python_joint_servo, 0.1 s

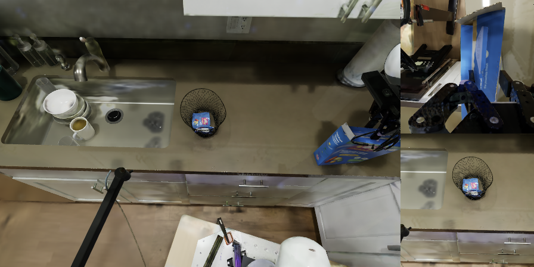R joints 98 -21 -107 -104 -24 95 79, 506 -192 223, -23 -5 -97, 96 16 -24, 41. Camera 41 236 813, 45 14 -88, 29 -96 0
arm.servo_j([1.702, -0.360, -1.863, -1.808, -0.425, 1.663, 1.378])
arm.gripper.move(0.041)

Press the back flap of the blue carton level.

arm.servo_j([1.706, -0.365, -1.864, -1.799, -0.424, 1.657, 1.376])
arm.gripper.move(0.042)
